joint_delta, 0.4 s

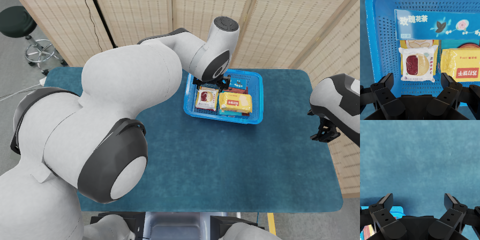R joints -29 -12 2 -142 0 130 24, 403 -450 241, 0 0 -100, -100 9 0, 85. L joints -20 31 -13 -96 8 126 -76, 578 -103 163, 0 0 -100, -10 -100 0, 80. Camera 135 -1 866, 39 2 -92, 6 -100 1

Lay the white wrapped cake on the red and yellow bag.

R500500500500500500500501 L550358497317467545551505
